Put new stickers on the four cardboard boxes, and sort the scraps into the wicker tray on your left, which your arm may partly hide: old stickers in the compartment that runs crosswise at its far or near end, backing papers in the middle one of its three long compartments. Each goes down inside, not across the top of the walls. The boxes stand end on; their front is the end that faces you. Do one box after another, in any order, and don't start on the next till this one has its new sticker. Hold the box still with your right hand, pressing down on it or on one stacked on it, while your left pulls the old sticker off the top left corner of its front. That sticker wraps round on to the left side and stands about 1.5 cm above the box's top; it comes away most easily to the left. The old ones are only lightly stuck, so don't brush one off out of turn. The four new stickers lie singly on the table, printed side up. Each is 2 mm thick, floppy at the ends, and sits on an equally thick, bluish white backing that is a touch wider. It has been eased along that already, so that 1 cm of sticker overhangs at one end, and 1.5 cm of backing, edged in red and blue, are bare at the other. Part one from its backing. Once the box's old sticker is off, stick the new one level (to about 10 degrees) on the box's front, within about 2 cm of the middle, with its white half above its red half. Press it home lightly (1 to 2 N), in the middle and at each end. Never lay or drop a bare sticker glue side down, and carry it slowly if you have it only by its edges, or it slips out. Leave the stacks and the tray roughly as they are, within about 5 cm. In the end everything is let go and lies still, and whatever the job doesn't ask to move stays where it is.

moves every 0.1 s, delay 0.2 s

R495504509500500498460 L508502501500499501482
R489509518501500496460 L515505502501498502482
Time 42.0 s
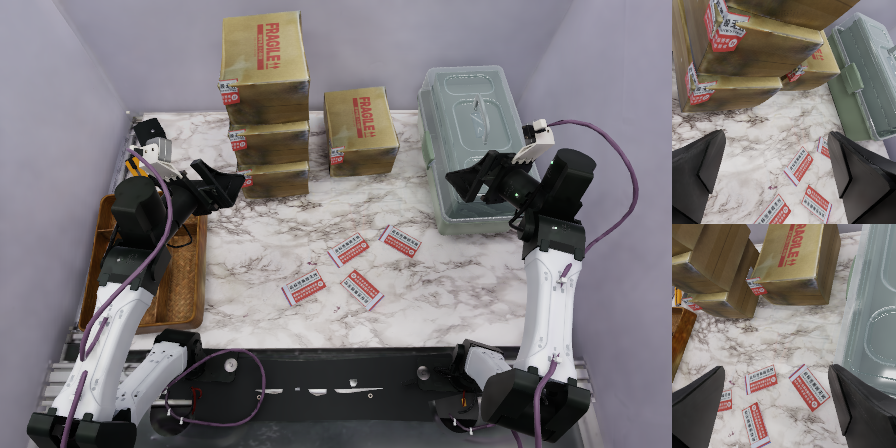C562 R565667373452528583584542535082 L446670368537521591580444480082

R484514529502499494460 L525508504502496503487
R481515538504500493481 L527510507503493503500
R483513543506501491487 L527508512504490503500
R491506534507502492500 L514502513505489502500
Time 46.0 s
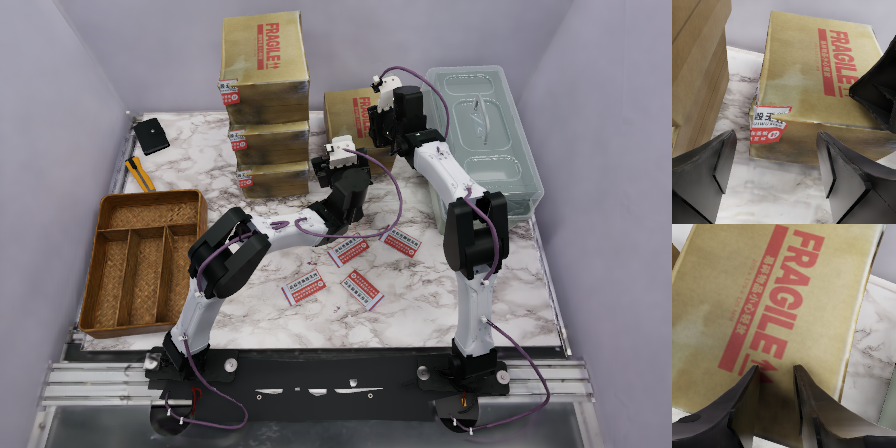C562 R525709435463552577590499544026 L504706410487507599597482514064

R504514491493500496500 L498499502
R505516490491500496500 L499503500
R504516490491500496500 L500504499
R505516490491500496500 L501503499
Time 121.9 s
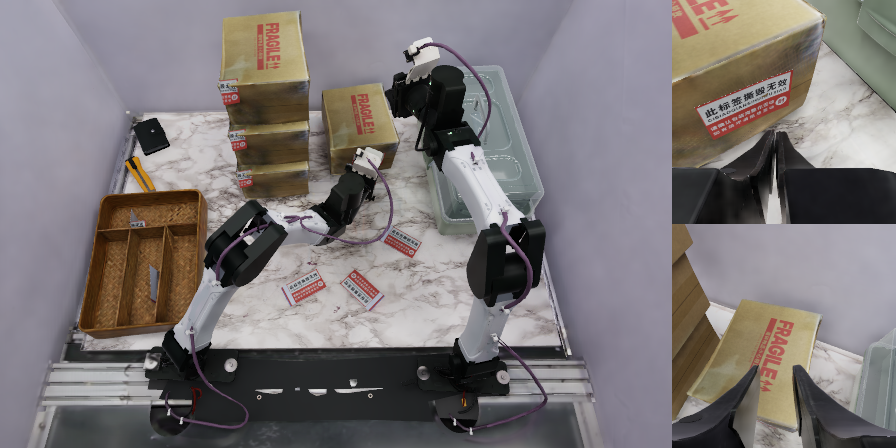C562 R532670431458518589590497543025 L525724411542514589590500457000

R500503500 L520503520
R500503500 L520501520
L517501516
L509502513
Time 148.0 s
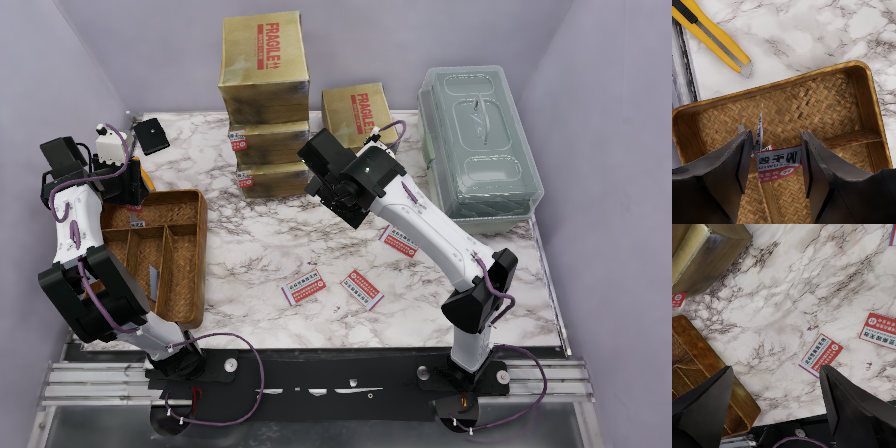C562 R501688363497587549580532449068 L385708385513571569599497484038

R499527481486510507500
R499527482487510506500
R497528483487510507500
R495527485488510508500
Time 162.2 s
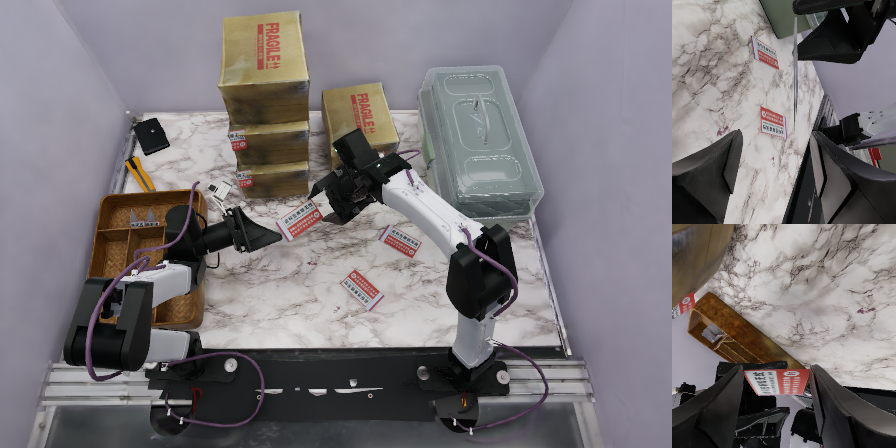C562 R493708375457586528557549434052 L467710358589510544529413460054

L508495503
L507495506
L505495507
L502494507
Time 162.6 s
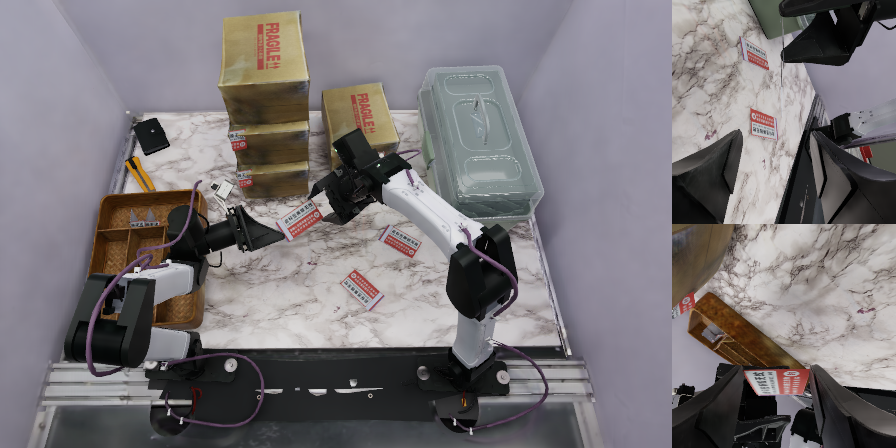C562 R493708375457586528557549434052 L470709357591508541526412459054

L500495507
L500496506
L500496506
L500496506
L500496505
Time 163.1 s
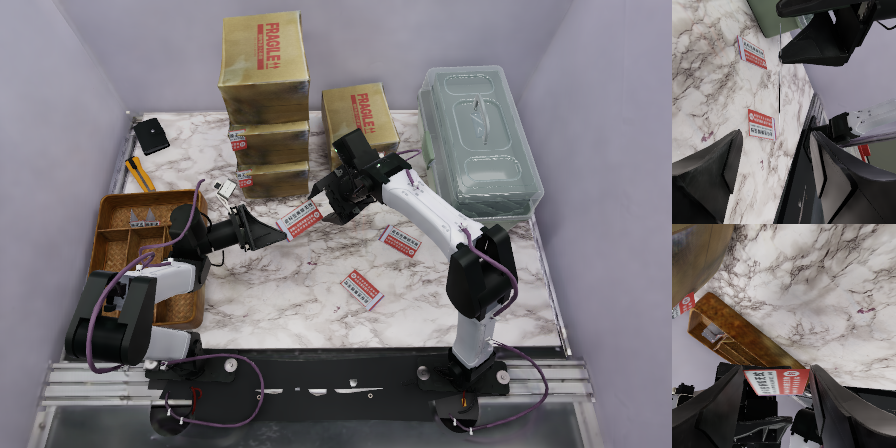C562 R493708375457586528557549434052 L471708358591508541526413459054

L500497503
hold
hold
hold
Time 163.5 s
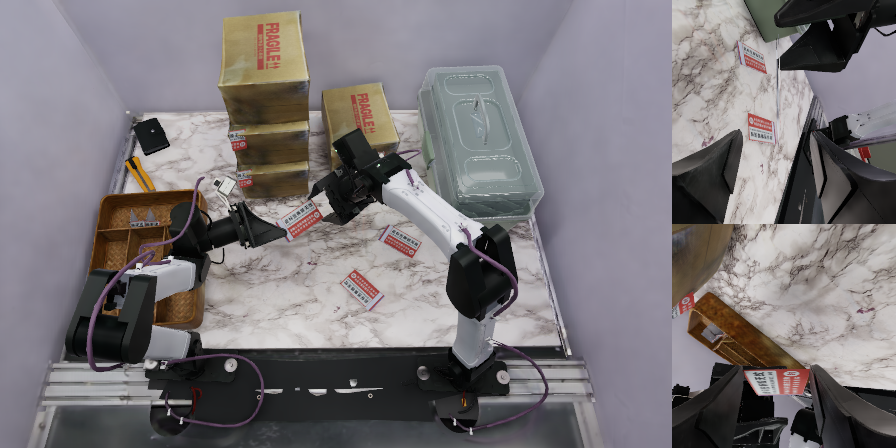C562 R493708375457586528557549434052 L471707359591507542526413459054

L500500500500500500460
L500500500500500500460
L500500500500500500460
L500500500500500500484
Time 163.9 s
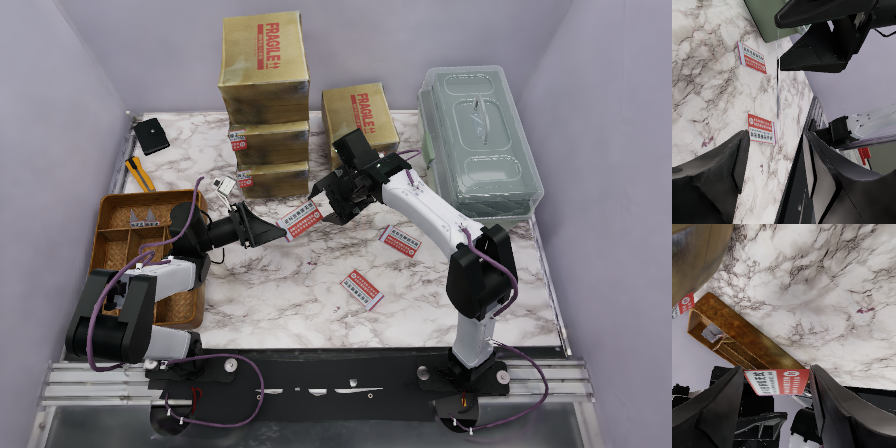C562 R493708375457586527557549434052 L471707359591507542526413459015

L500500500500500500491
hold
L499500500
L498501499
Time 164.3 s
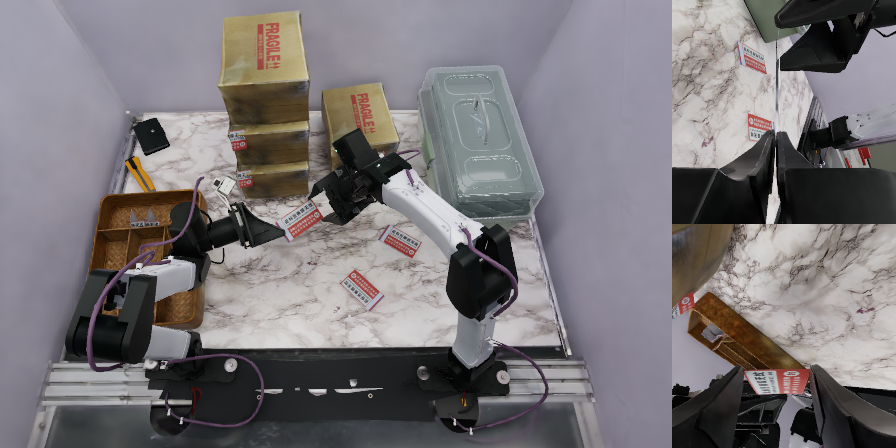C562 R493708375457586528557549434052 L471707359591507542526413459000

L496502498
L494503497
L491505495
L488507493
L481511488
L476515482
R500497501501501500500 L472517477
R500494502502502500500 L470516474500503501500
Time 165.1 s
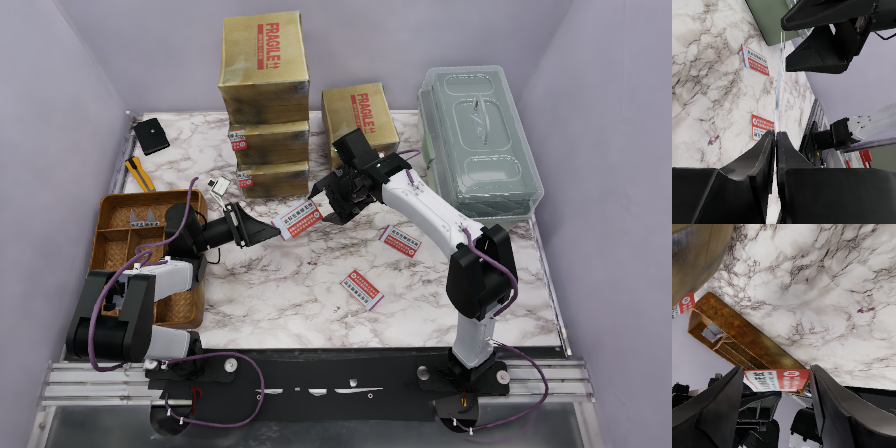C562 R493708374457586527557549434052 L466708359589507544527412460000

R498480507507505502500 L471508473501501505500
R496466511511508503500 L471501473501500508500
R495464511511508503500 L480500475499500508500
R493452514515510505500 L481502477495499509500
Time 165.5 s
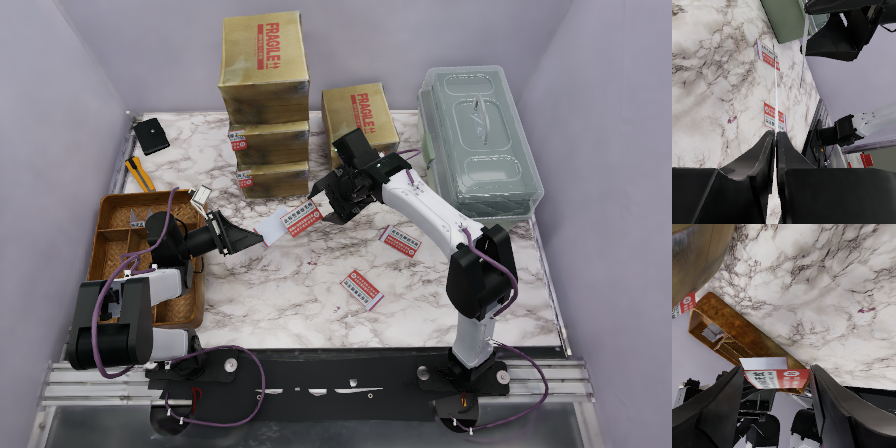C562 R493708376458586529556550434052 L455709356587509549532414460000

R492444514518511506500 L479506480491497509500
R491447512517510506500 L479507481490496508500
R490442515520512508500 L478503478491495510500
R490441519522514509500 L478504476490495510500
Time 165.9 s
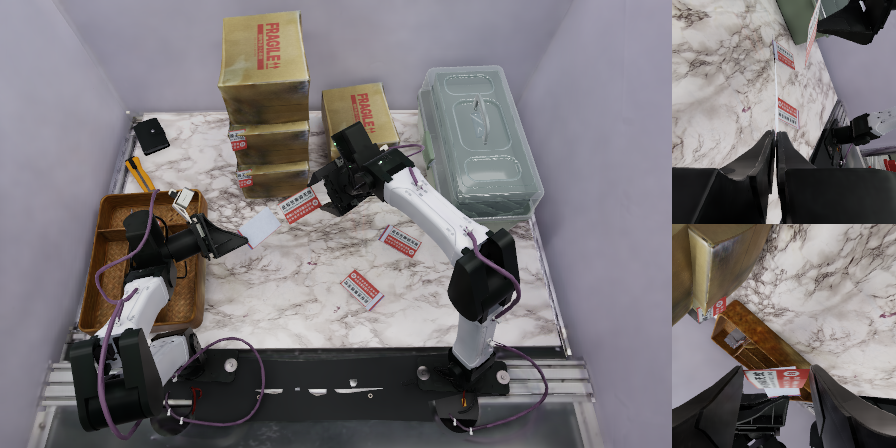C562 R492698379459582541550557435052 L448706354581517556544419461000

R492448517520513508500 L481505478491495509500
R491444519522514509500 L478506478491493510500
R491439522525516510500 L476506476491492511500
R490437525528518511500 L470503477492490513500
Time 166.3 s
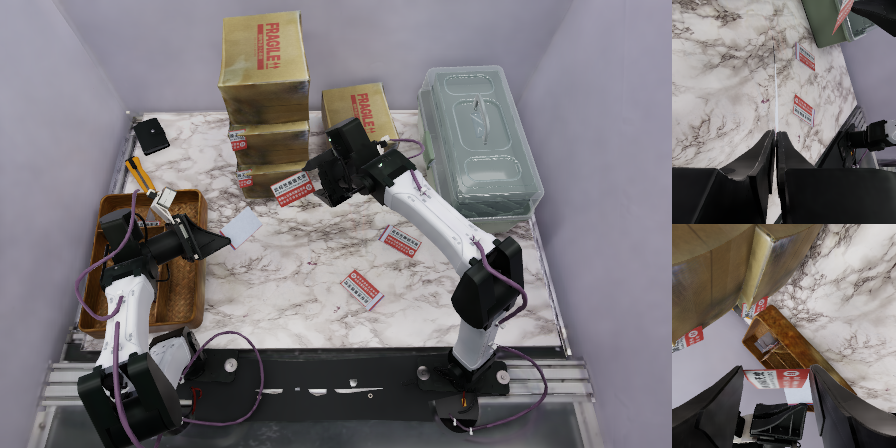C562 R489689383461573556542568440052 L440704351574528561555423468000

R490434525530519512500 L468501477493490515500
R491436526531520512500 L470503475492490515500
R493440526531521513500 L471505474492491515500
R494447526530521513500 L471506475492490515500
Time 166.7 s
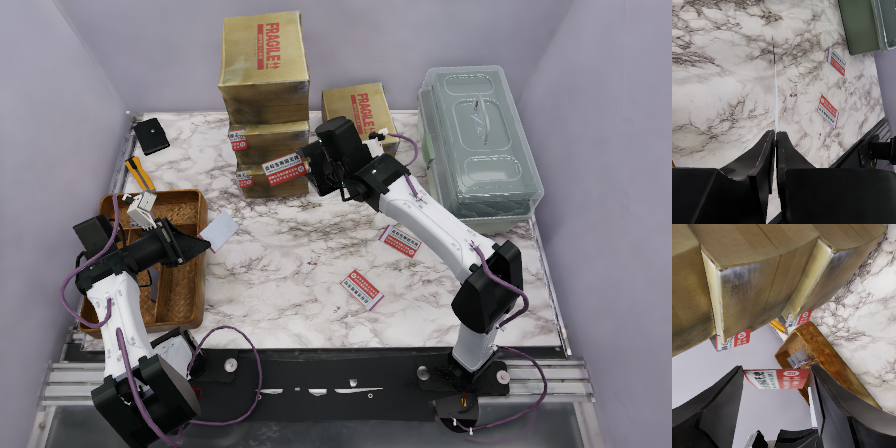C562 R485679389466558574531581451052 L428702348559541570570432481000

R495456525529521513500 L471506476493490515500
R495468524528521512500 L471506477493490515500
R495477524528521512500 L471506478494490515500
R493488524527521510500 L470507479494490515500
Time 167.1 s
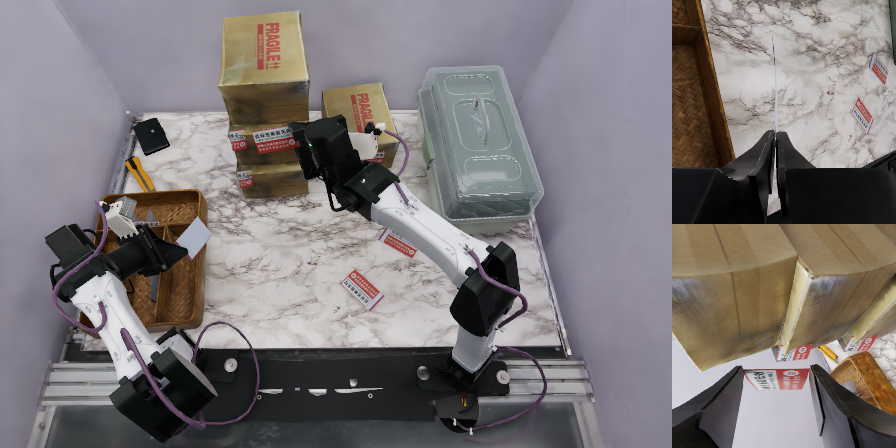C562 R483666396475533591516594470052 L417702343540553574583444495000

R492496523526520509500 L470509480495490515500
R494497521522516508500 L470509482495490515500
R498495516517513507500 L472509484495491514500
R502491509513509506500 L480508487496494510500
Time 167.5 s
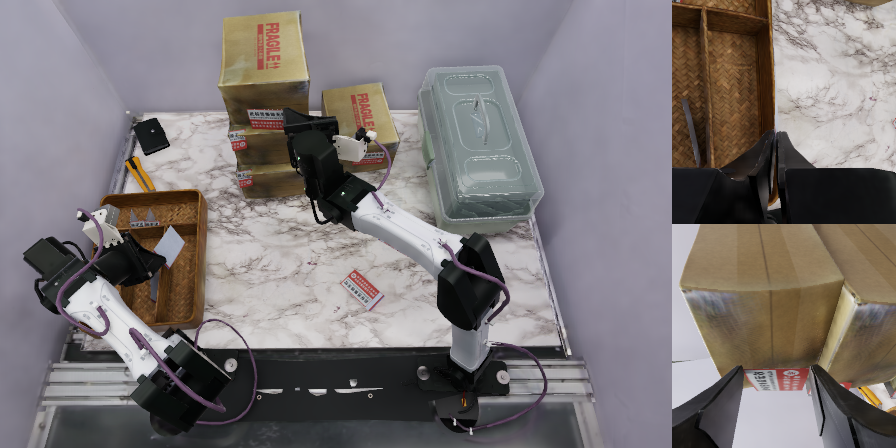C562 R479667404489511599507599490052 L406703339520562576591459509000

R503490505509506504500 L482507490497495509500
R502492504506504503500 L484507492498496508500
R500497505504502502500 L485507493499496508500
R498501505 L488507493499497507500
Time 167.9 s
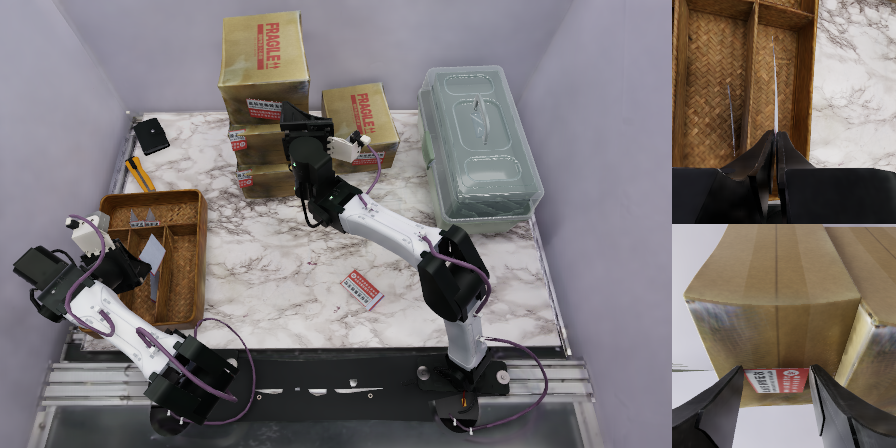C562 R479665407495501600503600499052 L399705336508566575593468518000

R497499504 L491508494499497505500
R499496503502501502500 L495509494499499502500
R500493503503501502500 L496511495498499501500
R500494504503501502500 L496512494498499501500
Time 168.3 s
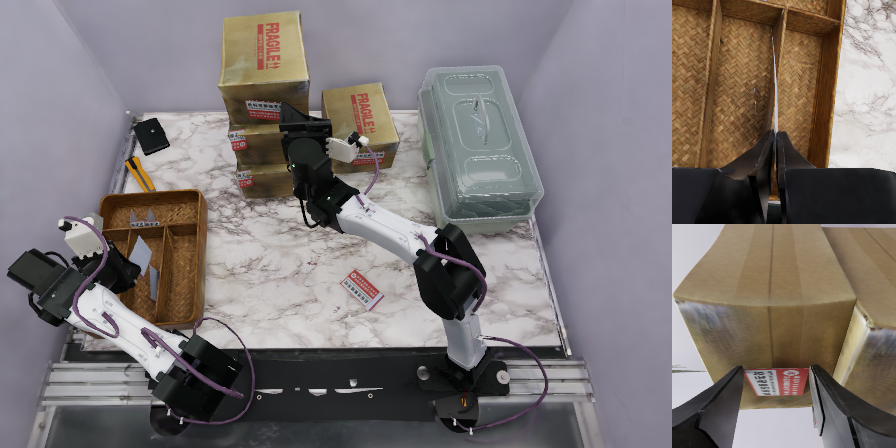C562 R478667407495502600503600498052 L395704335499566575595476522000

R500496505 L496512494498498502500
R500498505 L497512494
R500497504 L500511495
R500496503 L502510497
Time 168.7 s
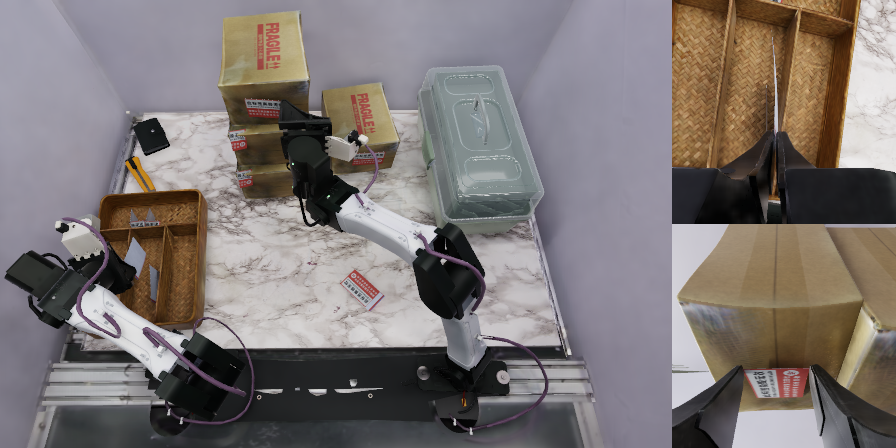C562 R478666408496501600503600499052 L392705334495567574595479525000

R499495502 L504510497
R499496501 L504510497
R499497501 L505510497
R499497501 L505508497
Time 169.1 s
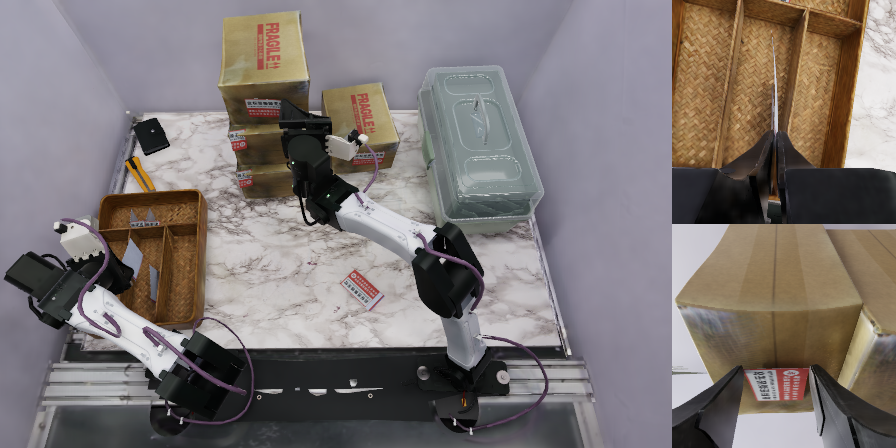C562 R478666409496501600502600499052 L392706334494567574595480525000

R500498501 L503504499
R500498500 L503501499
R501498500 L503500500
L503500500
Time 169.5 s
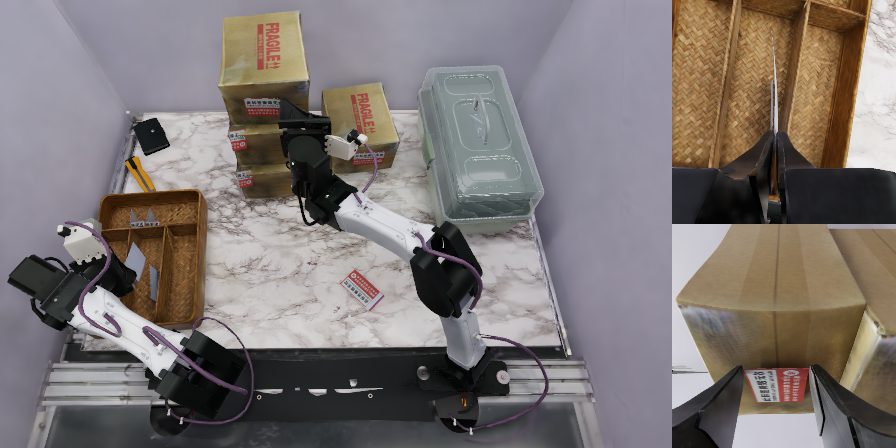C562 R478666409496499600502600501052 L392708333495568573595480525000

L503500500
L503500500
L503500501
L502499501
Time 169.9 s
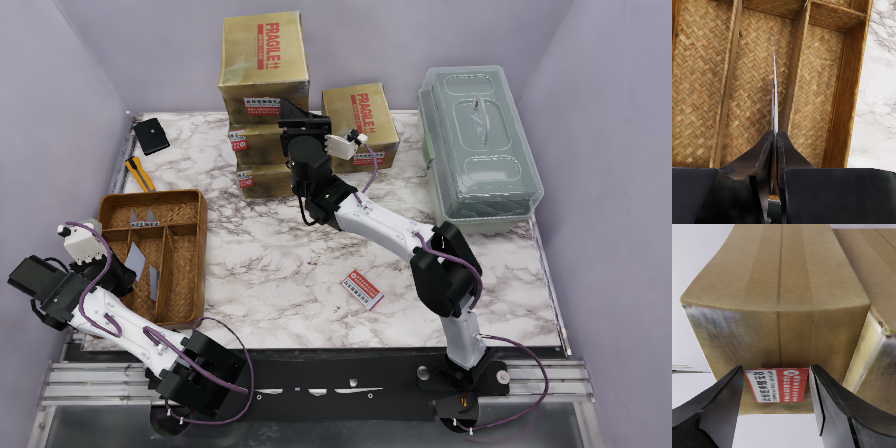C562 R478665409496499600501600501052 L392708333495568573595480525000

L502499501
hold
hold
hold
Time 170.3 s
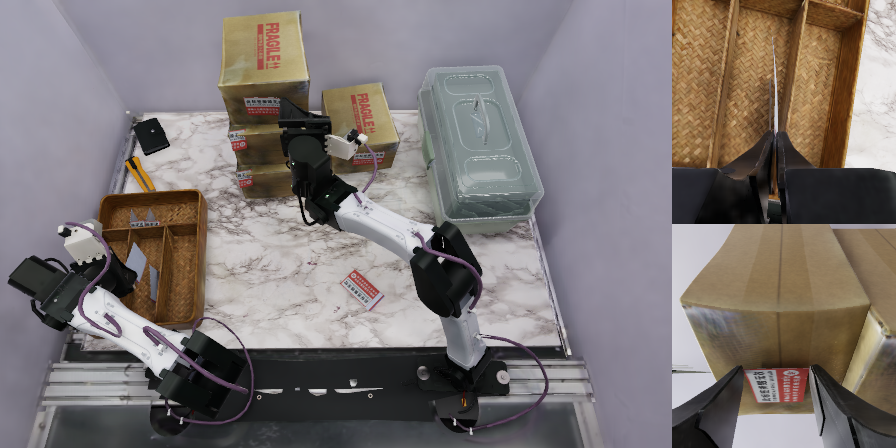C562 R478665409496499600501600501052 L393708333496568574595479525000

hold
L499507500
L499514500
L497528500500499501500
L493536500501499504500
L490534501502499505500
L487527502502498506500
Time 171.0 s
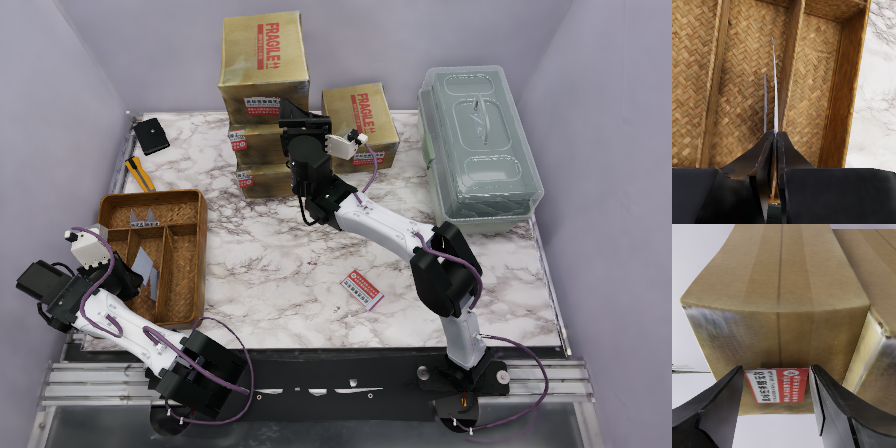C562 R478665409496499600501600501052 L395716332498569573594476525000

L485512504503499507520
L486503504503499507520
L488490504502499506517
L491482503502500505500
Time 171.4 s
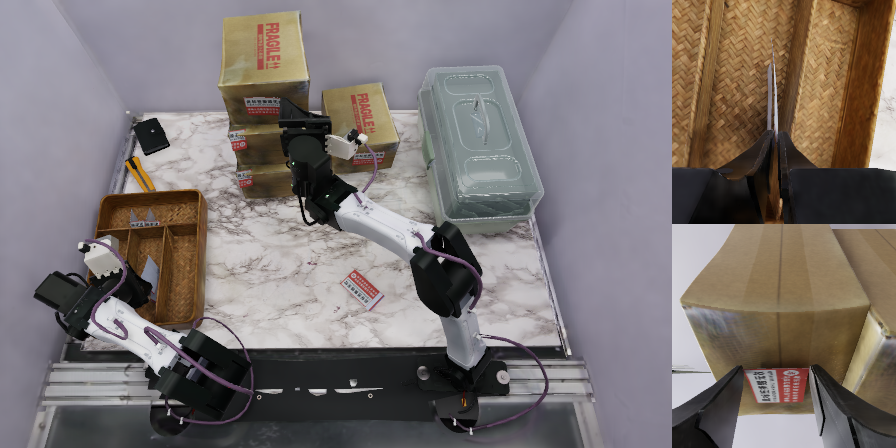C562 R478665409496499600501600501052 L394723332497568573594477526019

L499472509503501505480
L506461517505503505480
L510462518506503504489
L517465522506503503500
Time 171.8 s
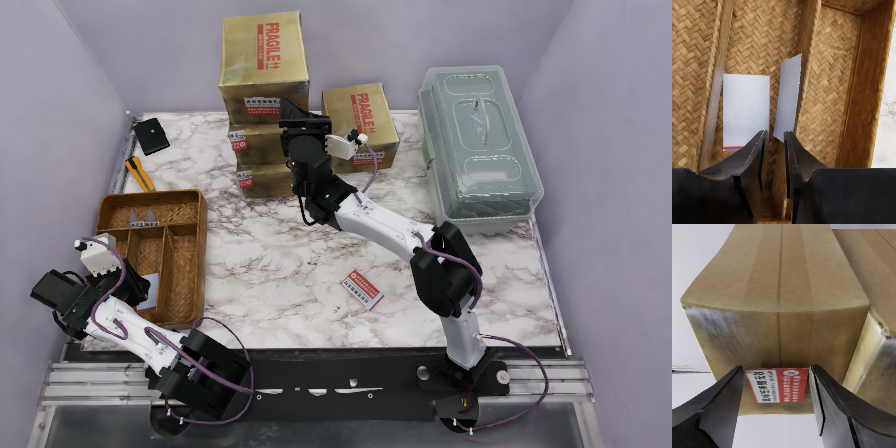C562 R478665409496499600501600501052 L394718334496566575595479523000

L518471524506502501500
L521472528506502501500
L509476523506498503500
L505471525508496505500
